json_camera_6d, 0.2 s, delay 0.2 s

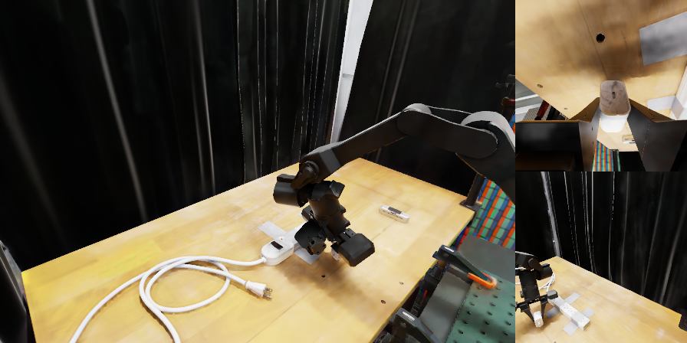R 196 179 674, 38 75 54, -39 -40 83, 22. Camera 513, 3 -89 -45
{"arm": {"position": [0.196, 0.179, 0.674], "rotation": [-0.837, 0.529, -0.141, -0.391, -0.399, 0.829], "gripper": 0.022}}

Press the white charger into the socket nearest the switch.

{"arm": {"position": [0.196, 0.171, 0.669], "rotation": [-0.838, 0.528, -0.141, -0.391, -0.400, 0.829], "gripper": 0.011}}
